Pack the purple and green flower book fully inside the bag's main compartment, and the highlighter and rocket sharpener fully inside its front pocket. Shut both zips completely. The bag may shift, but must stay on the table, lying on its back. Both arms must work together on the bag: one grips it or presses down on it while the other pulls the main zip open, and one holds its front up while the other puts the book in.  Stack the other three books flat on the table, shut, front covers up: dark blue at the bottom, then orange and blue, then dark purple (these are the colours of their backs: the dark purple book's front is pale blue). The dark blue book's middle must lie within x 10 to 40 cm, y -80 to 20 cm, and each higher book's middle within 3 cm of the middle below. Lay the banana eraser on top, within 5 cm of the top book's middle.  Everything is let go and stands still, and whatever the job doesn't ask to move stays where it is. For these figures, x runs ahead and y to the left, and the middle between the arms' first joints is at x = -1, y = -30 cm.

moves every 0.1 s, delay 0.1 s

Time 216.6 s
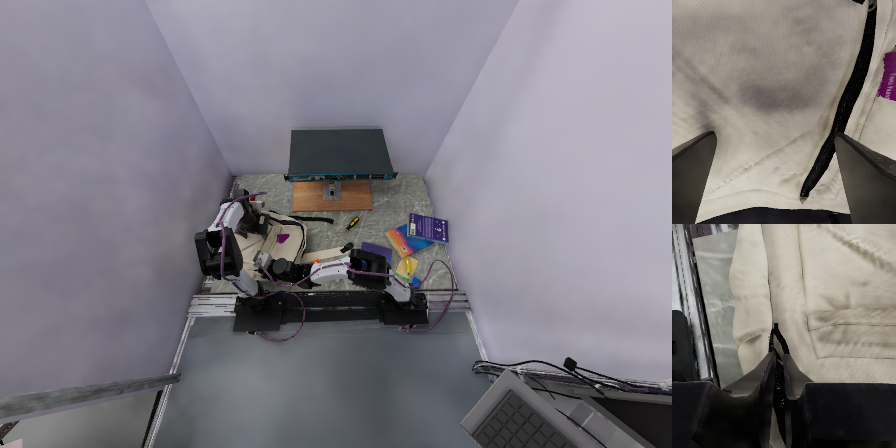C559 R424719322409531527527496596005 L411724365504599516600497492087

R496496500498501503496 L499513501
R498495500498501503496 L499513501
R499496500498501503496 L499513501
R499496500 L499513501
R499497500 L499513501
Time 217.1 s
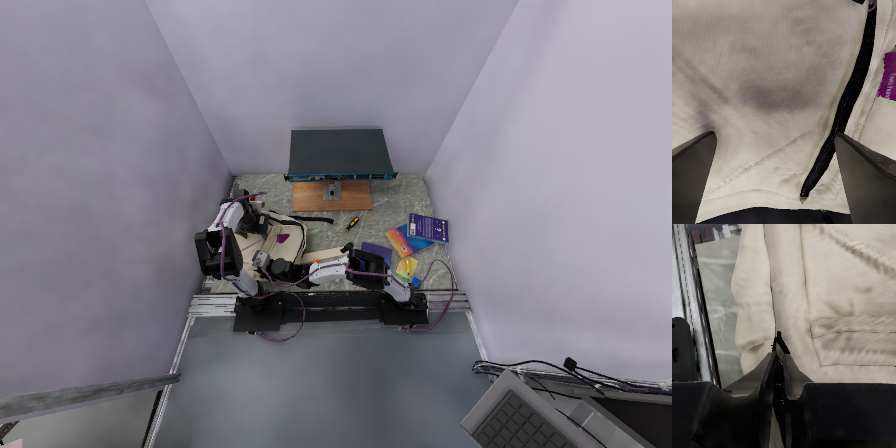C559 R422718322408530527527498596005 L411724365504599516600497492087

L499513501
L499513501
L499513501
L499513501
L499512501
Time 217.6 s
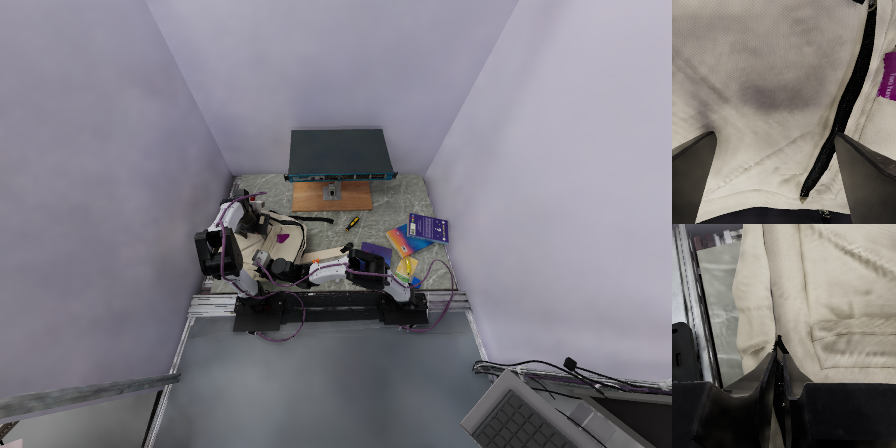C559 R422718322408529527528499596005 L411724365504599516600497492087

R498502501 L499512501
R495502502 L499513501
R493503502 L499513501
R491503503 L499513501
R492500503 L499513501
R494498502 L500512500
R497498502 L501512499
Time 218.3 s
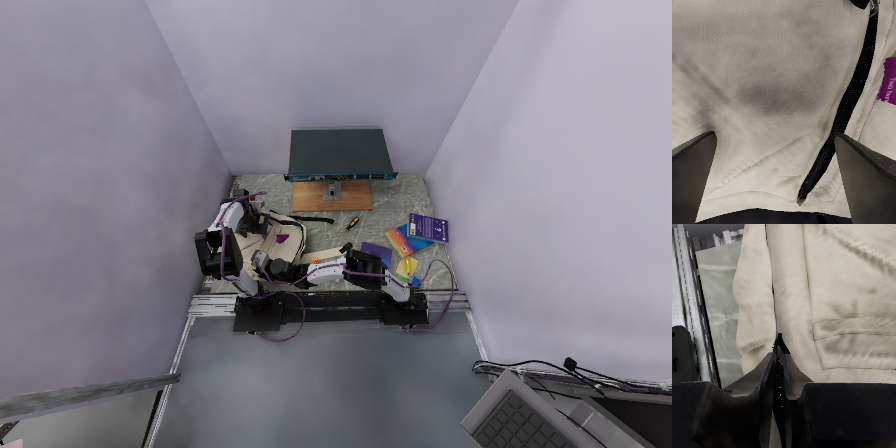C559 R420719323408529527528500596005 L411724365503598517600498493087

R498498502 L501512498
R498498502 L501512498
R498498502 L501512498
R498498502 L501512498
R498498502 L501512498
R499498502 L502512498498500498500
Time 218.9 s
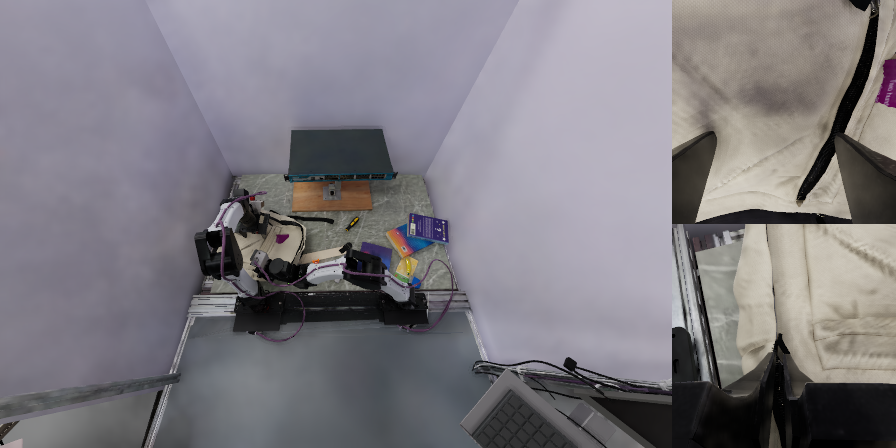C559 R420719323408529527528500596006 L411724366503598518600498493087

R500498501 L502512497498500498500
R500498501 L502512497498500498500
R500498501 L502512497498500498500
L502511497498500498500
L502511497498500498500
L502511497498500498500
L502511497498500498500
L502511498498500498500
L502511497498500498500
L502511497498500498500
L502511497498500498500
R502499500501500500525 L502511497498500498500
R504499500501500500525 L502511497498500498500
R504500500501500500522 L502511497498500498500
R506506496500500497500 L502511497498500498500
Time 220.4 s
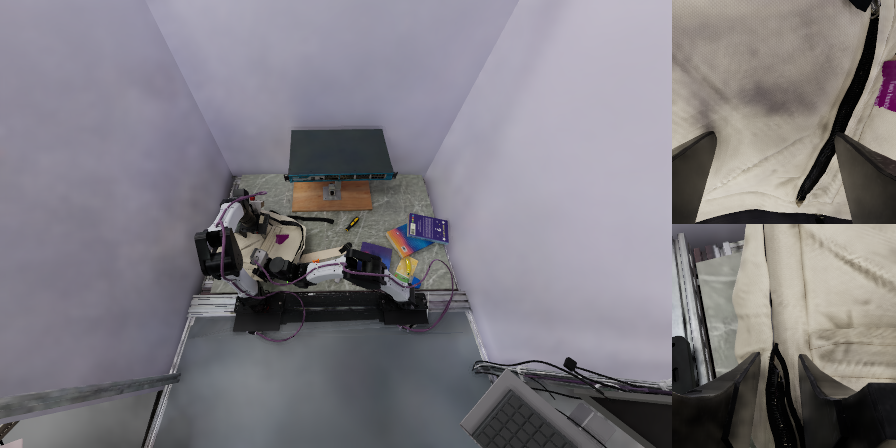C559 R419717324407525527528500596028 L410724366503598518600498493087

R507510493499499495500 L502510497498500498500
R507512492499499494500 L502509497498500498500
R514500490499499493500 L502509497498500498500
R520488488499499493500 L502509497498500498500
R533482494498500492540 L502509497498500498500
R544477501497500491540 L502509497498500498500
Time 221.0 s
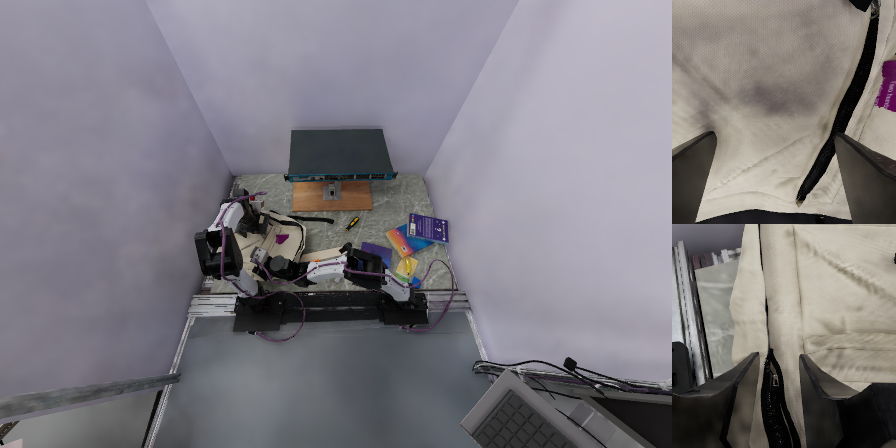C559 R419714325407525528529499596035 L410724366503598518600498493087

R542483503497500490529 L502509497498500498500
R544498509496500488500 L507509499498499498500
R547515512496500484500 L512509500498498498500
R553530513494499481500 L516509501498497498500
R543529506495498483500 L514509500498497498500
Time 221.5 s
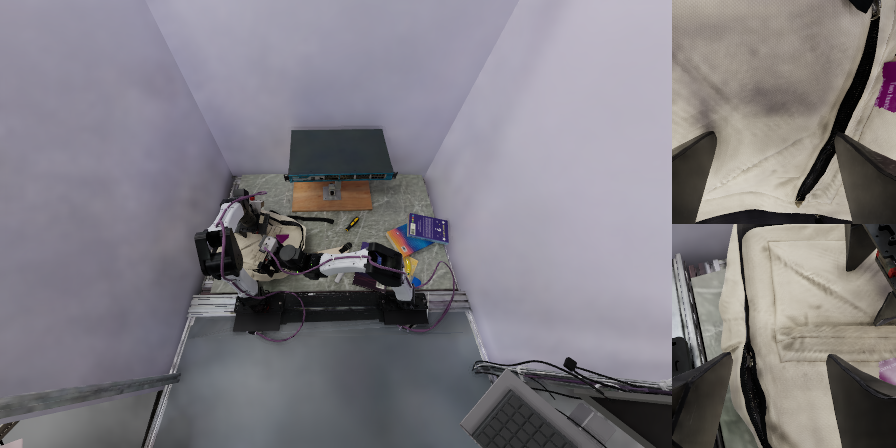C559 R431702331409527531532499595070 L410724366502598518600499494087

R543522505495498484500 L519509501498497496500
R544518504495497485500 L522509502498497495500
R551519507494497484500 L525509502498496495500
R543518502495497486500 L522509501497497495500
R542521507495498486500 L518509500497497495500
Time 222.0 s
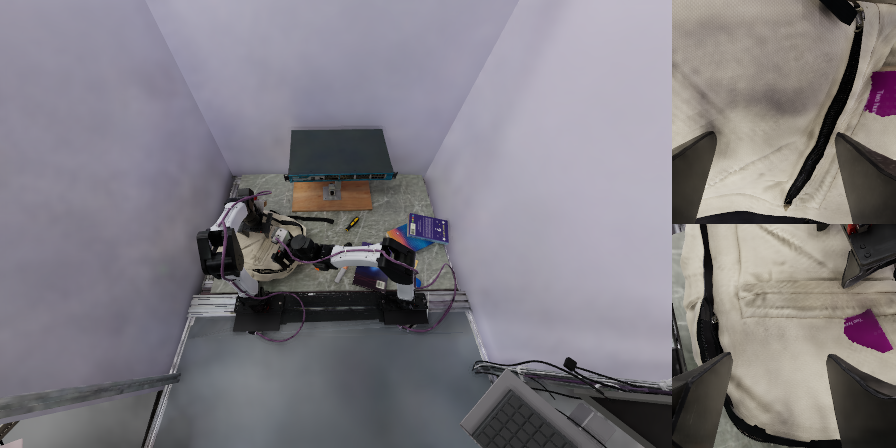C559 R444704339412537531533499594070 L414724367500598518600501496087

R542526508494498485500 L514509499497498495500
R544530509493497483500 L513509499497498494500
R535535514493497485500 L513495499497499494500
R524537517494497487500 L513481499497499494500
R510543516495496489500 L512468500497498494500
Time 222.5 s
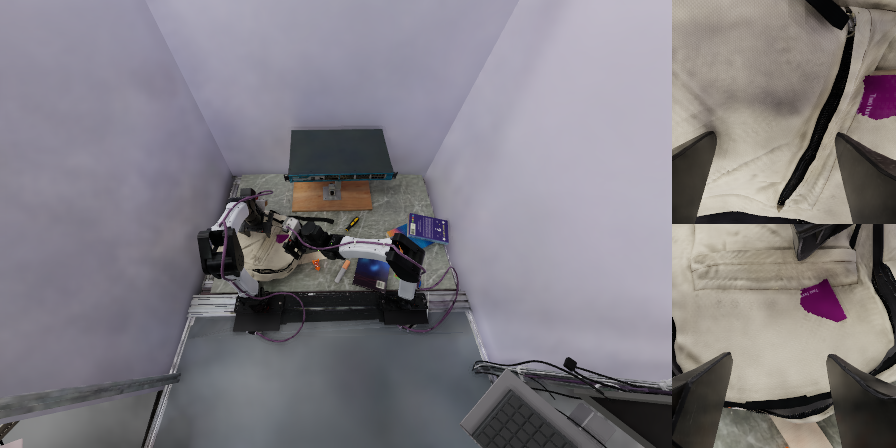C559 R454705349416544533535498593070 L415724367500598518600501498087

R500549516495495490500 L509458501498496495500
R497545507494495491500 L504461503498489494460
R499532498495496493500 L499467504497483494460
R501516490496496496500 L495476506496478493460
R501508489497496497500 L492483507495474493471
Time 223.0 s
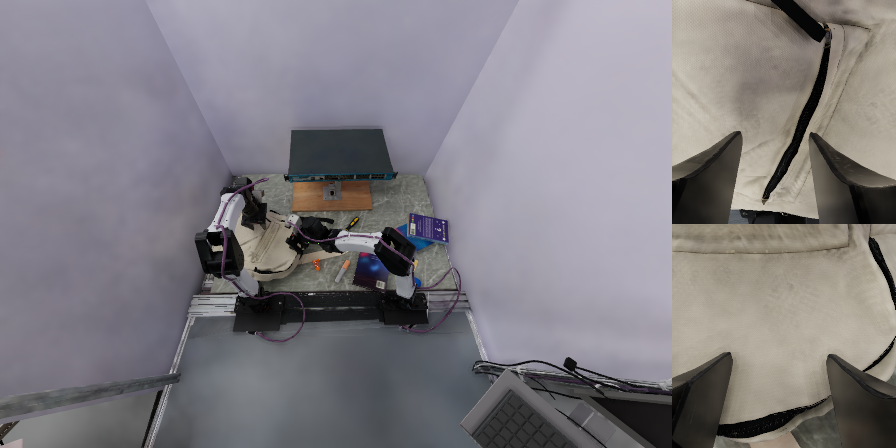C559 R455716358419550531535498594070 L417711371504598519600495506047

R501509490497497497500 L491488508496472493476
R501509490497497497500 L493490510497472493488
R502509491497498497500 L495491513498472494500
R502509492497498497500 L496492516499472494500
R503508493498499497500 L497495517499472494500
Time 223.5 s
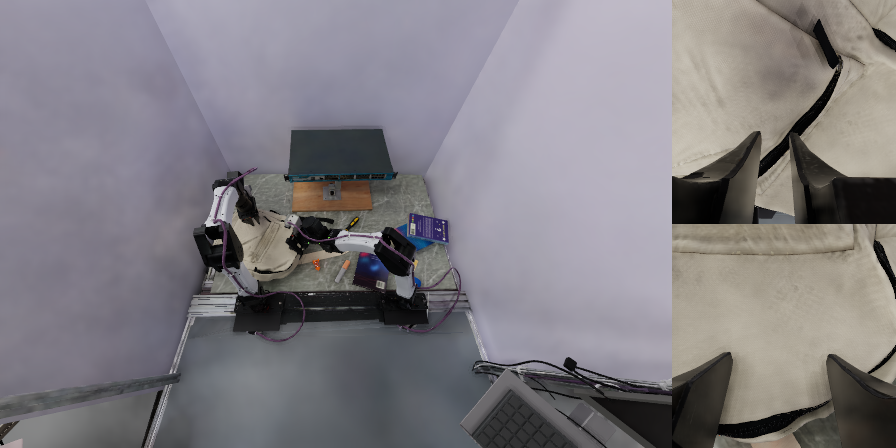C559 R455716357418550529533499594070 L413708375506598518592488536021

R502508494498499497500 L498497518499472494500
R502506495 L499498519499471494500
R501505497 L499500521499471494500
R501503499 L500500522500471494500
R501502500 L499501524500471494500
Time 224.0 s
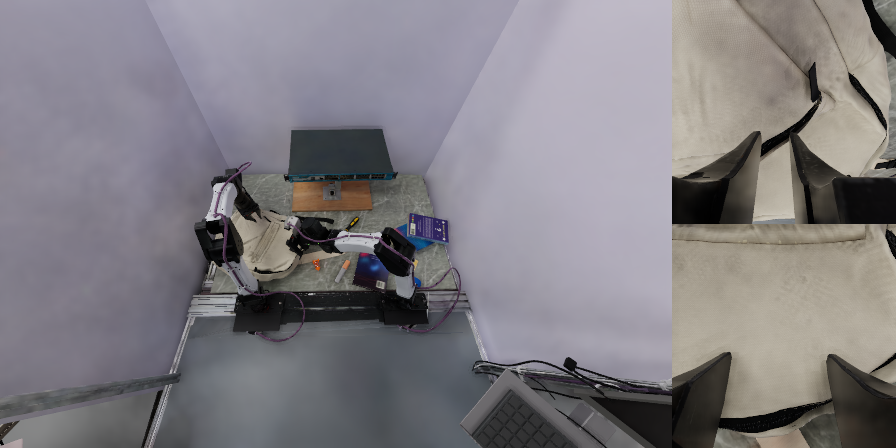C559 R455717355419552527532500595070 L414710381507598517576484563021

L498499520501478496500
L497498521502479497500
L497497520502480497500
L497497520503481497500
L496497517503486498500
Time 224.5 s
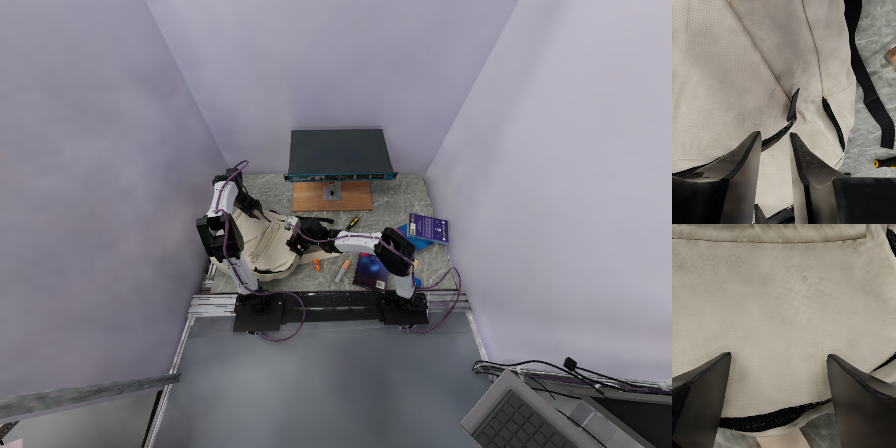C559 R455717355419552527532500595070 L415712386508598517557482580021

L496497516503487499500
L496497515502487499500
L496498517502486499500
L496498517502486498500
L496498516502488499500
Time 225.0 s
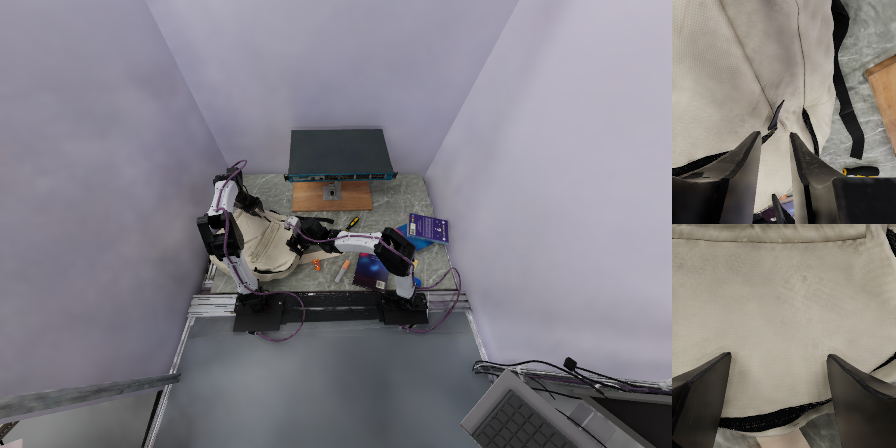C559 R455717355419552527532500595070 L415713389508598518544481588021

L496496513503491500500
L495495511503494500500
L495494509503496501500
L495495508502497501500
L495495507502498501500
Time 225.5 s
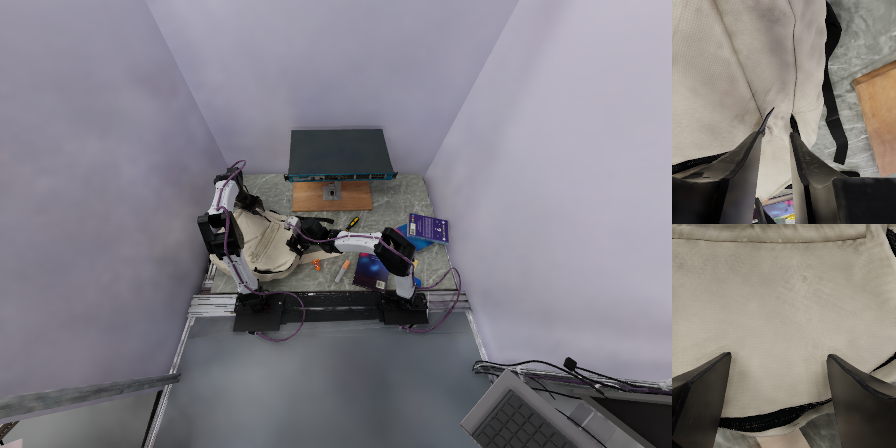C559 R455717355419552527532500595070 L415713391508598518537480591021

L495495507502498501500
L496496505
L497498503
L498500501
hold
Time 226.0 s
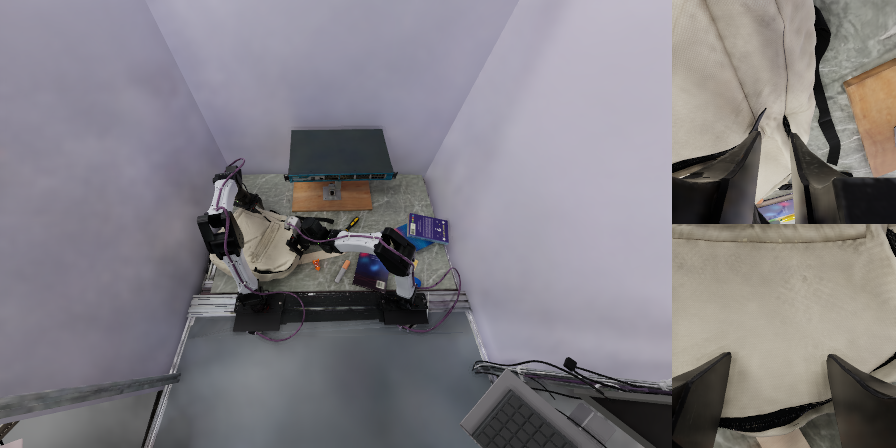C559 R455717355419552527532500595070 L414712393508598520536478591021

hold
hold
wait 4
L495508500500500500479
L491515500500500500479
L490523499500500500488
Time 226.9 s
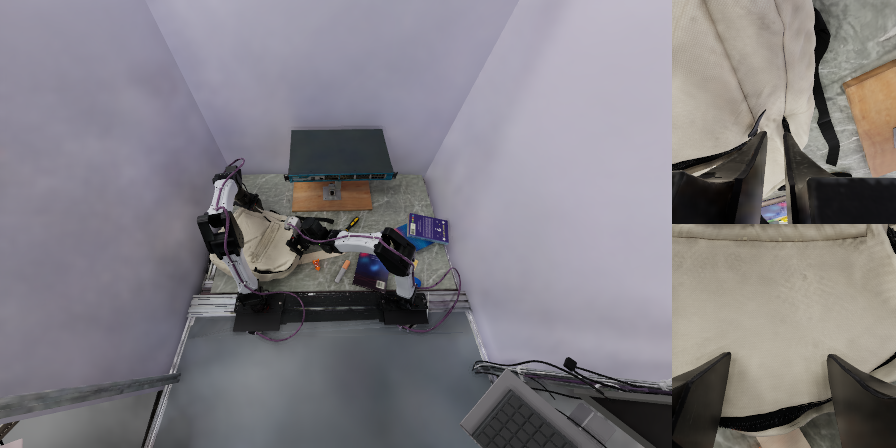C559 R455717355419553527532500595070 L413712393507598521535478591006

L493530497
L498526495
L502524497
L503521498
L504521496
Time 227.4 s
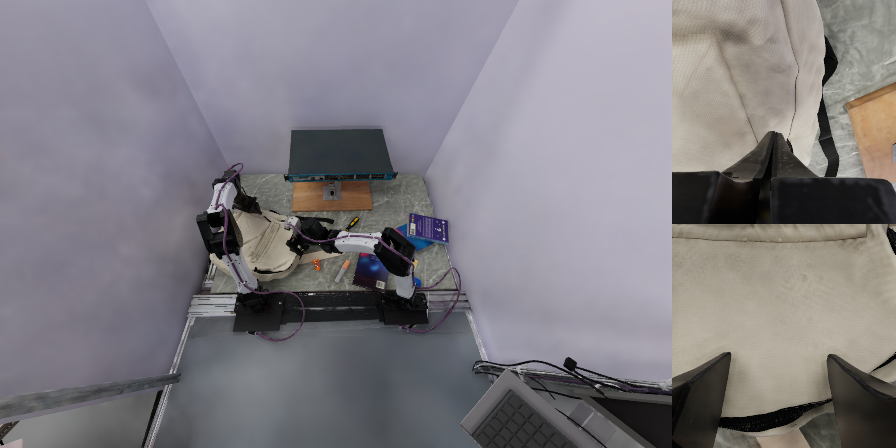C559 R455717355419552527532500595070 L411718393507597521533478592000

L504517495
L504512496
L504509496
L504509495498503500500
L507509493498503500500
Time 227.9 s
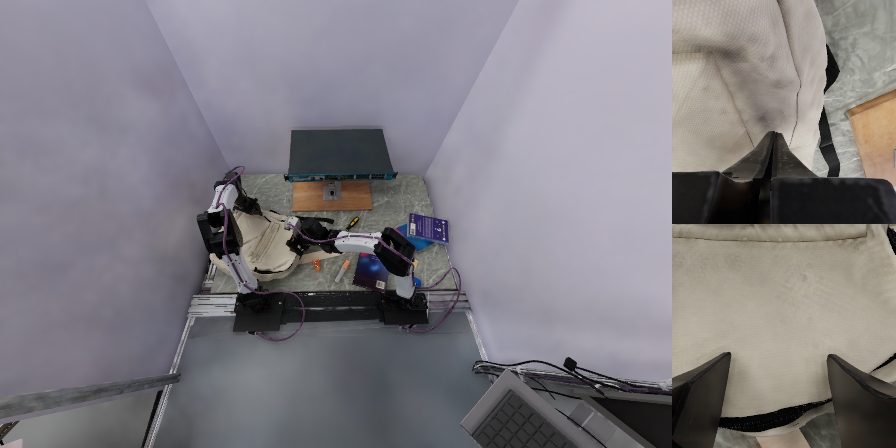C559 R455717355419552527532500595070 L411721394506597522533477592000

L510509491498503500500
L512508491498503500500
L512504493
L513501492
L514500491
